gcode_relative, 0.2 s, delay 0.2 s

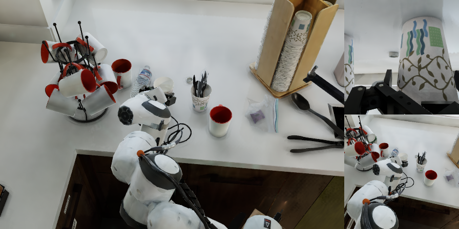R 673 -444 76, 19 -84 -52, 98 21 1, 88. Camera 19 321 1245, 37 -47 -80, -78 -62 0

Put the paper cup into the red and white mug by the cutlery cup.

G91 G1 X-0.1 Y0.2 Z0.4 A0.2 B0.2 C0.0 S81.2
